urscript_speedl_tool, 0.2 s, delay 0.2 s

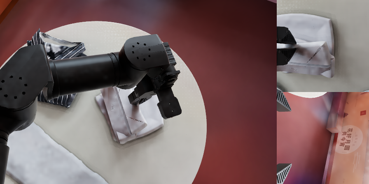R 444 781 138, 6 60 80, 100 1 -8, 108. L -3 856 313, -24 97 4, -92 -21 -34, 9. Camera 957, 0 93 37, 100 0 0

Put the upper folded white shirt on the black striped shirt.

speedl(in_tool([0.000, 0.000, 0.000, 0.00, 0.00, 0.00]), a=5) # right
rq_move(0) # right
speedl(in_tool([-0.019, 0.069, -0.148, 0.62, 0.00, -0.25]), a=5) # left
rq_move(255) # left
